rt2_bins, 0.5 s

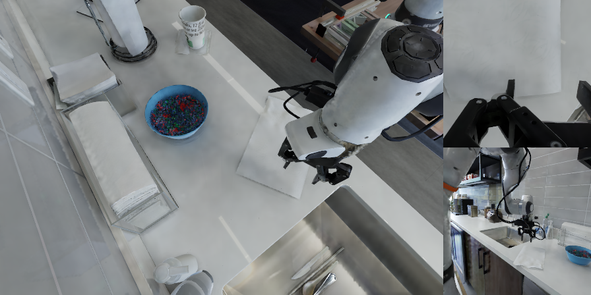R 579 166 235, 5 -1 -100, -42 91 -3, 70. Camera 837 218 739, -24 -37 -90, -83 55 0

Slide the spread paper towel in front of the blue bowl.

0 117 85 124 127 132 139 50
